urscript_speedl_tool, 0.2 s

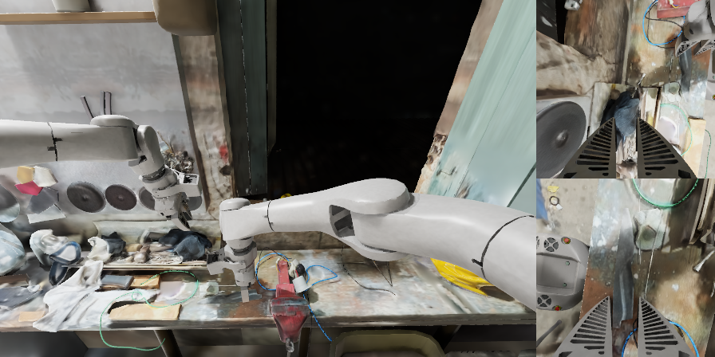R -86 673 449, -1 99 10, -15 -10 98, 43. L -275 473 561, 5 95 31, 12 31 -94, 33. Base. Camera 700, -1 48 88, 100 1 0

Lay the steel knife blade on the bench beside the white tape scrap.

speedl(in_tool([-0.004, -0.001, -0.090, 0.00, 0.00, 0.00]), a=5) # right
rq_move(163) # right
speedl(in_tool([0.000, 0.000, 0.000, 0.00, 0.00, 0.00]), a=5) # left
rq_move(182) # left
set_base([0.000, 0.000, 0.00])
